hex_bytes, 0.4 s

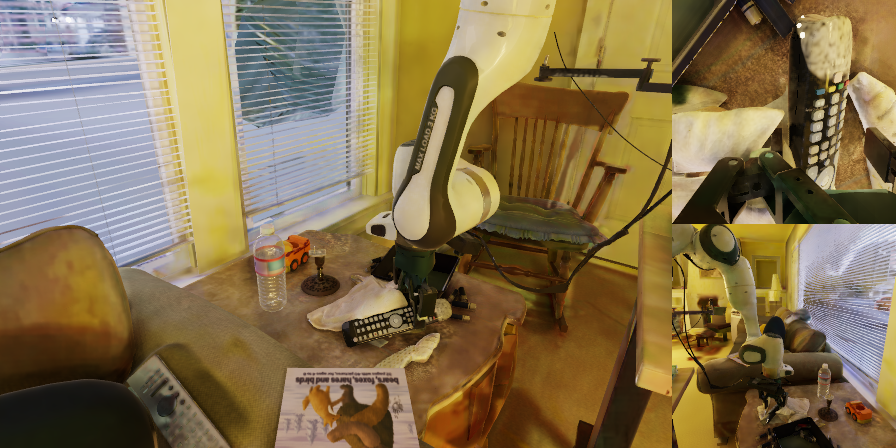R 142 500 686, 1 100 1, 26 0 -97, 63. Camera 544, -1 40 91, 100 1 0

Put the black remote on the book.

7FA80583A80080080047E
